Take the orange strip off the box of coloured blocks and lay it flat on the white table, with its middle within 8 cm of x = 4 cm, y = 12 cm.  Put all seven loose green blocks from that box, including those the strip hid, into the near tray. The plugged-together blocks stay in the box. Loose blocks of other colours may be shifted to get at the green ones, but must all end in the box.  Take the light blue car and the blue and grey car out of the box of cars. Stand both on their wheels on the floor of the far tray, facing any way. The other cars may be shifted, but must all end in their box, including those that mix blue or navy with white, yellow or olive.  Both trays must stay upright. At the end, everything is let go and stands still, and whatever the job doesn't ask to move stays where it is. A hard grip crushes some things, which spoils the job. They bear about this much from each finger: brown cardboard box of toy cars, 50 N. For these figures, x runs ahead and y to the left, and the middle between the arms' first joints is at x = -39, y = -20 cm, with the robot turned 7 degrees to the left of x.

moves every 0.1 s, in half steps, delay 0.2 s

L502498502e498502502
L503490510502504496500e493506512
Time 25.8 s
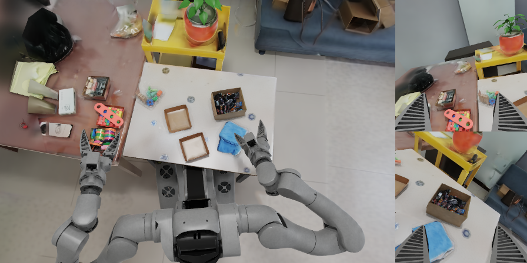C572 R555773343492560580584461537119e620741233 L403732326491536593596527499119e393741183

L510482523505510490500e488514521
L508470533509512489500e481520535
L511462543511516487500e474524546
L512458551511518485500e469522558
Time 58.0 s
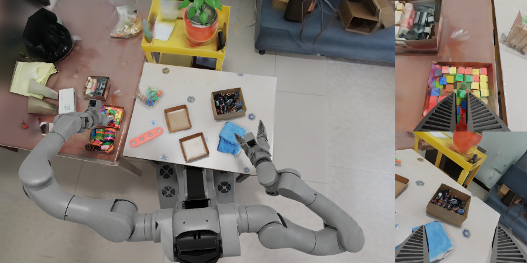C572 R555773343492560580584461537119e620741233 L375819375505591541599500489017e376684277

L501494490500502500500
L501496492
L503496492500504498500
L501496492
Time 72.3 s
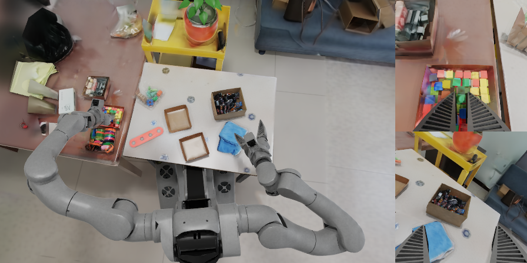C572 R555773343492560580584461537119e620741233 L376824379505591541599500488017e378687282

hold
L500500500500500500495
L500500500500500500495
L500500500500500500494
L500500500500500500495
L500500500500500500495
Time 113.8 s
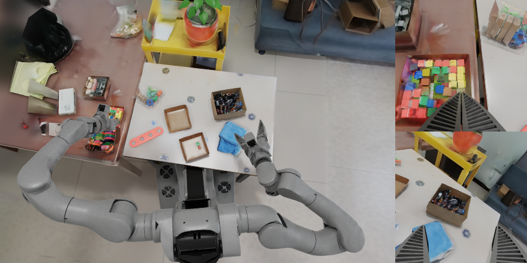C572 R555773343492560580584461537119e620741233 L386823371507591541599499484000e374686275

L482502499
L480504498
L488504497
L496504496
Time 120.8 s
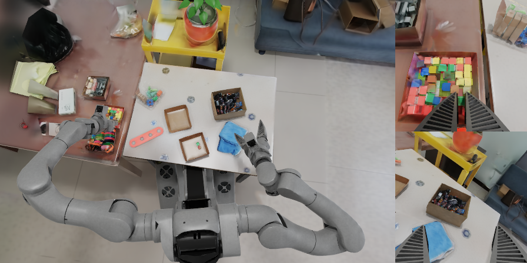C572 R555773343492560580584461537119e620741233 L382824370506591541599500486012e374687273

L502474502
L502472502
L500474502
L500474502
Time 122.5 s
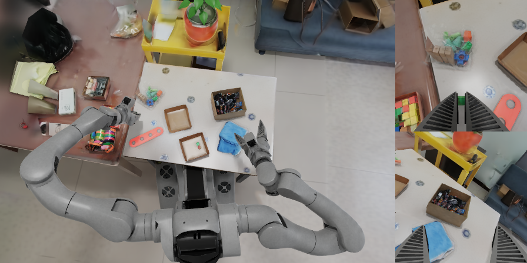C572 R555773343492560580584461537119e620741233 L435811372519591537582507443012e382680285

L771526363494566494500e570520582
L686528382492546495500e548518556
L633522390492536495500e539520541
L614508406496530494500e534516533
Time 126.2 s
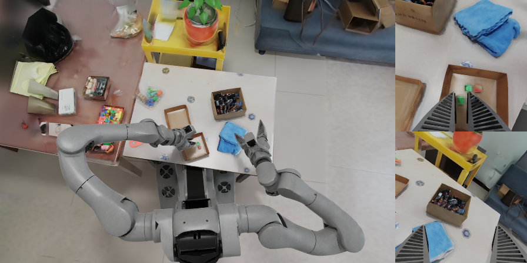C572 R555773343492560580584461537119e620741233 L490820340537591518546499411020e398686304

hold
hold
hold
hold
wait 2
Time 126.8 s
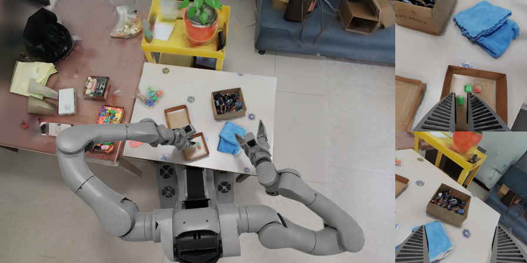C572 R555773343492560580584461537119e620741233 L490820339537591518545499411020e397685302

L474500524502494502500e490496493
L397502580504476506500e472486474
L294498645505454508500e448474448
L205480678509436509500e430470422
L306472621510458505500e454480446
L280462595510454503500e453486436
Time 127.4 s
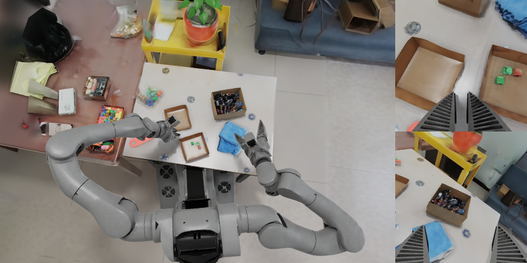C572 R555773343492560580584461537119e620741233 L452822360525593527568503427020e390683295

L184472568504436498500e437496409
L275470553506454498500e455498434
L300472519506456496500e463506435
L267494476503448492500e458518423
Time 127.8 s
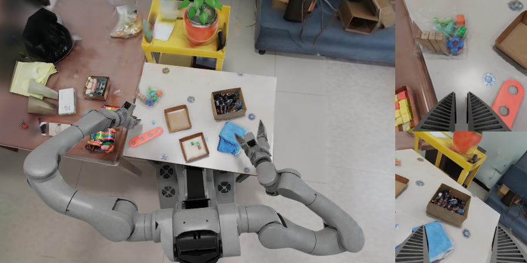C572 R555773343492560580584461537119e620741233 L406817373514592536588505454020e379682280

L280500463505452492500e462524425
L373494478505472492500e478516452
L450488500504488496500e492508479
L484496503
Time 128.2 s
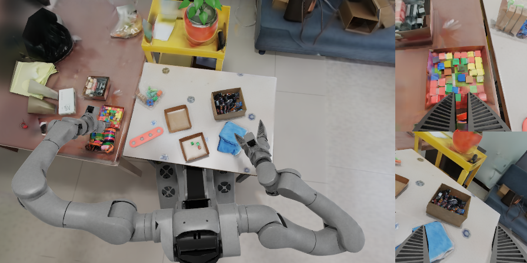C572 R555773343492560580584461537119e620741233 L369818366508591540598499481020e373684270

L494498502
L494500502
L494500502
L494500502
L494500502
L496500500
hold
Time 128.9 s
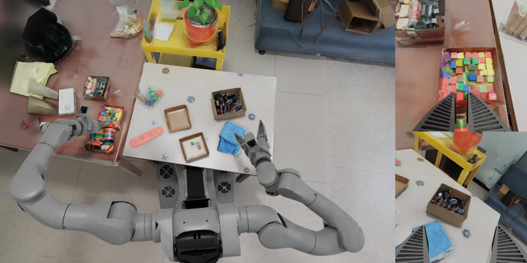C572 R555773343492560580584461537119e620741233 L367817366508591540598499482020e372685268

hold
hold
L507506509500500500479
L515512517500500500479
L519516517
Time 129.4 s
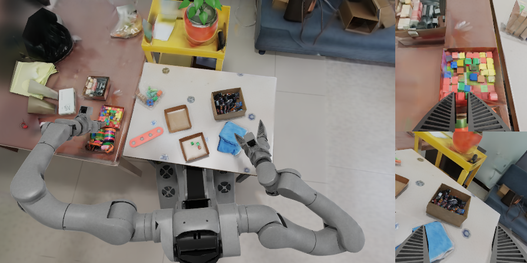C572 R555773343492560580584461537119e620741233 L367818367507591540598500482003e372685269

L517518515
L517516517e504510520
L517516517e505512518
L508524499
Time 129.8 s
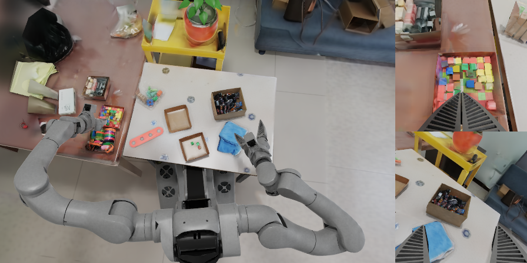C572 R555773343492560580584461537119e620741233 L371819373508591542598500482000e374685273

L504520494
L502510500
L502508500
L502506498
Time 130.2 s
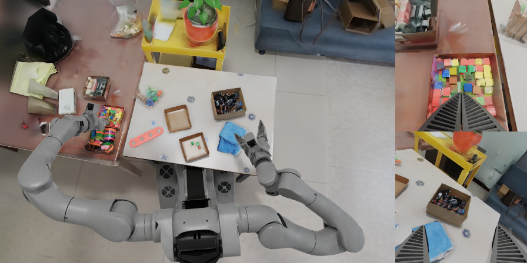C572 R555773343492560580584461537119e620741233 L372823372507591540598500482000e374687275

L502506494
L509506493
L517504493
L523504492
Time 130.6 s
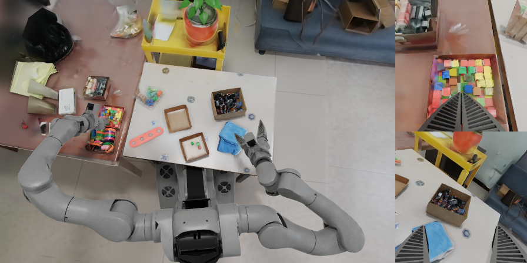C572 R555773343492560580584461537119e620741233 L372823373507591541598501482000e374687275

L529504490
L529504488
L529506488
L529506490
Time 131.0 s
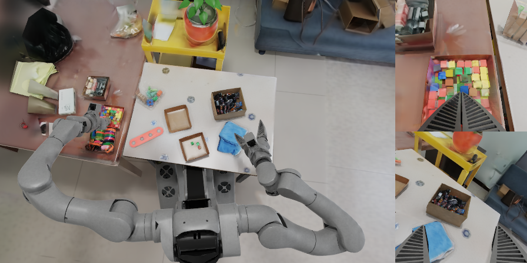C572 R555773343492560580584461537119e620741233 L375823373506591541598501482000e374687275

L529504490
L523504490
L515504489
L511496491
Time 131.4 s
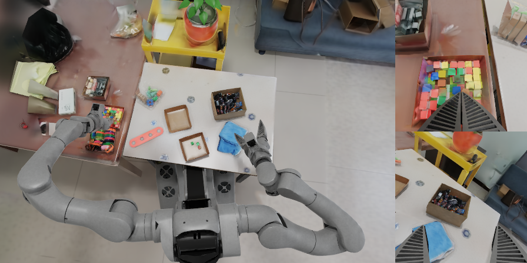C572 R555773343492560580584461537119e620741233 L378823372506591541598501482000e374687275

L509490493
L496490500
L484496505
L477498506
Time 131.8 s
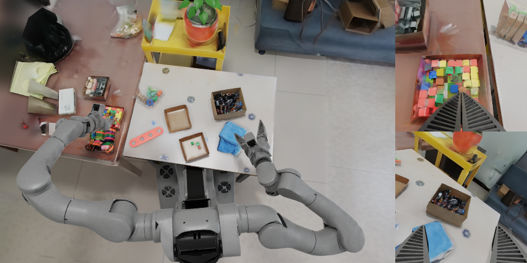C572 R555773343492560580584461537119e620741233 L379822372507591540598500482000e374686274

L476502504
L473502506
L477502506
L477500506
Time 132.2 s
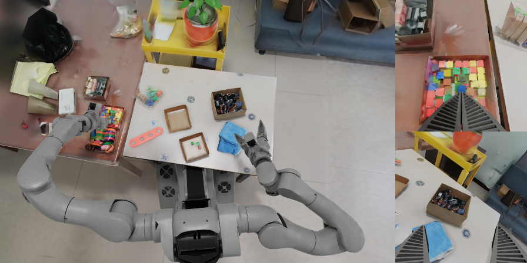C572 R555773343492560580584461537119e620741233 L373821373508591540598500483000e374686275

L475500508
L477500508
L490504505
L498506502
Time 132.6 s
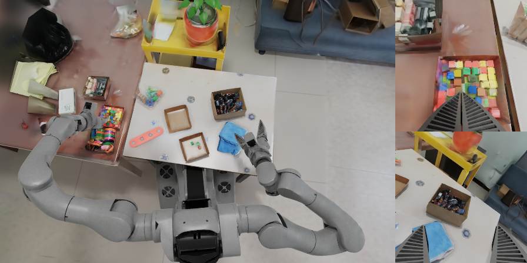C572 R555773343492560580584461537119e620741233 L369822374507591540598500483000e375687277

L502508502
L502510502
L502506498
L500506494
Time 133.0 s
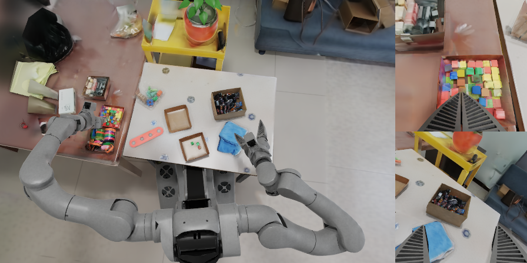C572 R555773343492560580584461537119e620741233 L368823375507591541598500482000e375687278

L507506490
L513506489
L519506487
L521506486
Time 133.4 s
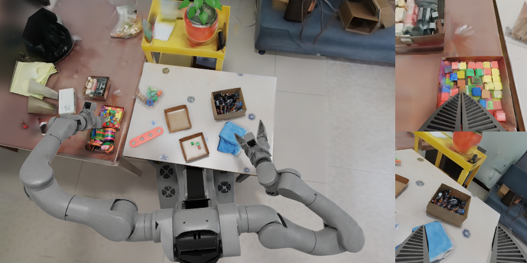C572 R555773343492560580584461537119e620741233 L369823375507591541598501483000e375687277

L517506487
L511506489
L509498491
L509490493
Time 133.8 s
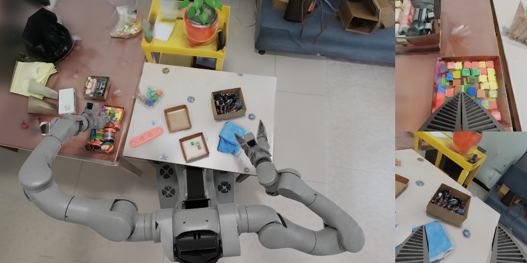C572 R555773343492560580584461537119e620741233 L370823374507591541598501482000e375687276

L507490490
L505492486
L501496484
L501494490
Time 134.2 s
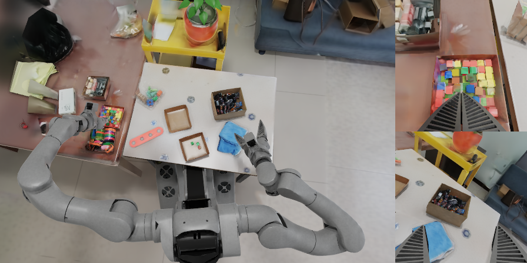C572 R555773343492560580584461537119e620741233 L371821372507591540598500483000e374687275

L501496490
L501496490
L501496490
L501496492
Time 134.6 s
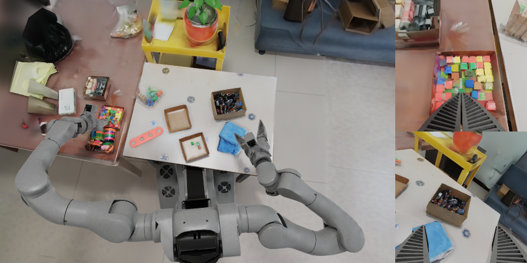C572 R555773343492560580584461537119e620741233 L371821370507591540598500483000e373687272

L501498492
L501498492
L499490486
L498484480
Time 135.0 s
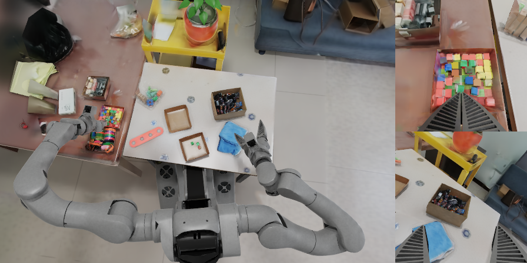C572 R555773343492560580584461537119e620741233 L370821368507591540598500483000e372687269

L501484486
L504490498
L502496500
hold
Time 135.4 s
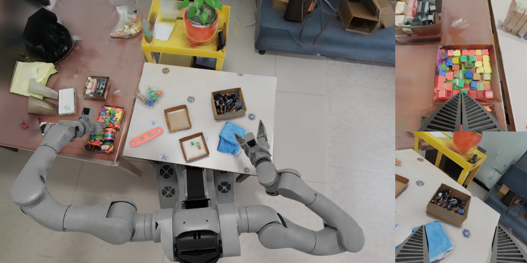C572 R555773343492560580584461537119e620741233 L370818365507591540598500483000e371687265

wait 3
L503502508500506500519
L505504516500512500519
L500506520500512500514
L501508516500512500500
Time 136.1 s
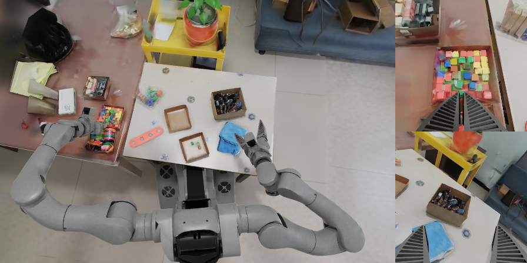C572 R555773343492560580584461537119e620741233 L371818367509591540598499478016e371687267

L499508516500512502500
L501506516500510500500
L501506514500508500500
L499506512
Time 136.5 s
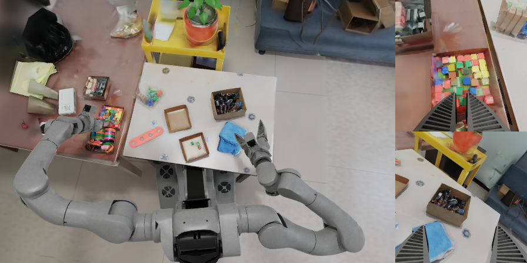C572 R555773343492560580584461537119e620741233 L371820370513591539596499471017e373686273

L499504512
L501504512
L505504510
L505502508
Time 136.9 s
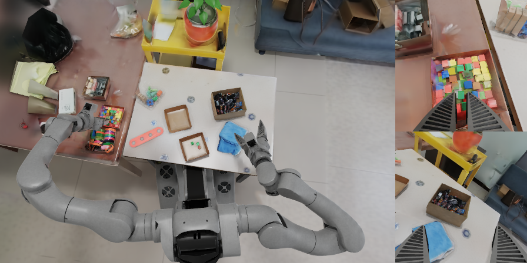C572 R555773343492560580584461537119e620741233 L370820372513591539595500469017e375686276

L503502510
L503502510
L504504504
L506506502
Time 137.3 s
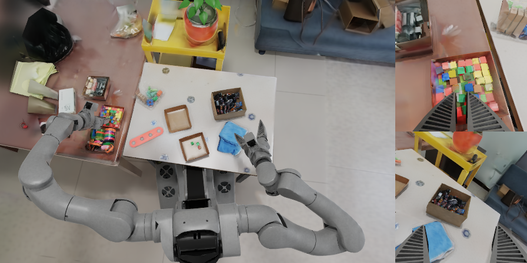C572 R555773343492560580584461537119e620741233 L371821373513591539595500469017e376686278

L504504504
L504504504
L502506504
L502506504
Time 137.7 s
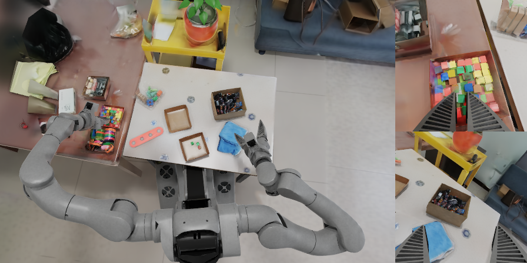C572 R555773343492560580584461537119e620741233 L371822373513591538595500468017e376687278

L502506504
L502506504
L502504504
L502502506
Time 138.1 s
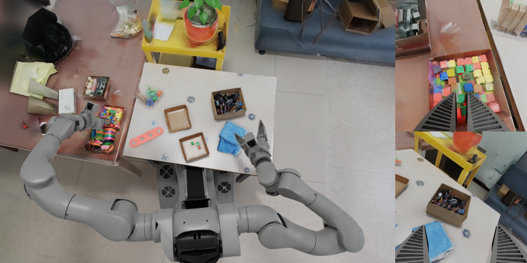C572 R555773343492560580584461537119e620741233 L371824373513591538595500468017e376688279

L502500506
L502498504
hold
hold
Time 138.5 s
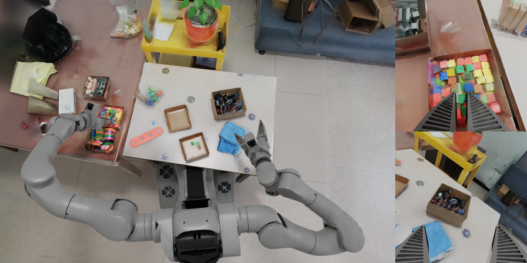C572 R555773343492560580584461537119e620741233 L371824373513591538595500469017e376688279

hold
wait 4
L500500500500500500495
L500500500500500500495
L500500500500500500494
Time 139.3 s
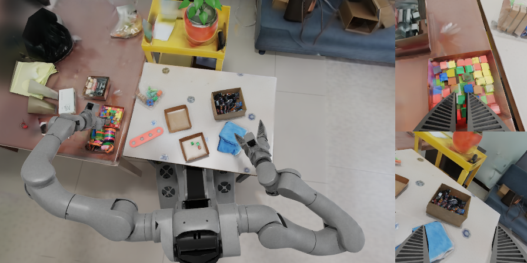C572 R555773343492560580584461537119e620741233 L371824373513591539595500469016e376688279

hold
hold
hold
L500490500
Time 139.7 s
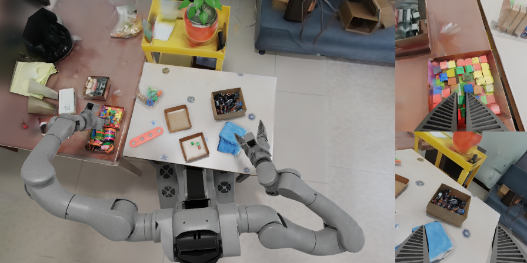C572 R555773343492560580584461537119e620741233 L371824373513591539595500469013e376687279

L500480500
L500476498
L502476496
L500476496
L500476496
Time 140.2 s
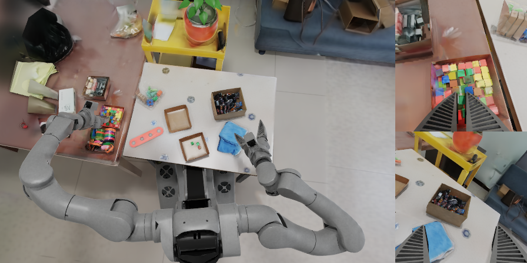C572 R555773343492560580584461537119e620741233 L371819374513591539595499470013e376686278

L500476496
L500476494
L500486494
L500496496
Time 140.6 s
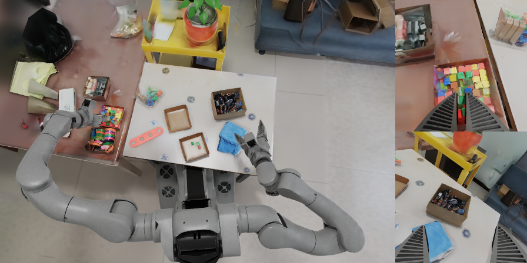C572 R555773343492560580584461537119e620741233 L371814374513591539595499469013e375684276

L500502494
L500502494
L500502494
L500502494
L500502496
hold
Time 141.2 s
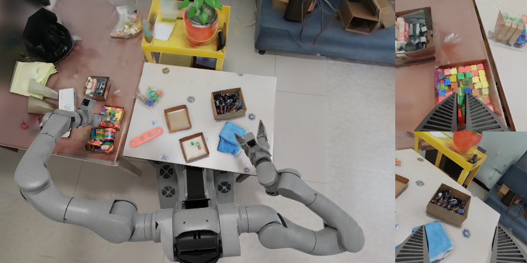C572 R555773343492560580584461537119e620741233 L371814374513591539595500469013e375683275

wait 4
L517498507502504500500e502498502
L566490527504514502500e511490517
L632480552508526505500e525478536
L704480554510536503500e540468553
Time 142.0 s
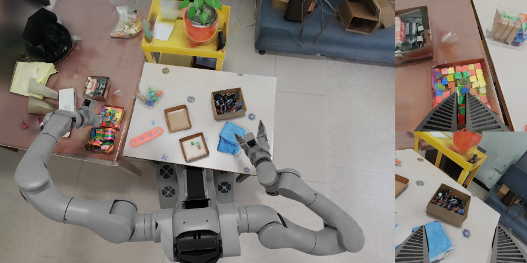C572 R555773343492560580584461537119e620741233 L376813375514591539594501465013e377682277

L758488530508544503500e553466564
L797496493506548500500e567466571
L810514436500550500500e577470574
L798526383496552500500e585474571
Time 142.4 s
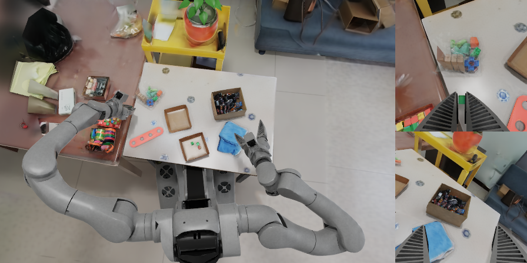C572 R555773343492560580584461537119e620741233 L425809382523589540580506440013e387676287

L765534340492548499500e585482565
L719534318490542499500e582488554
L662532322488534501500e573494544
L610524352490526501500e558498533
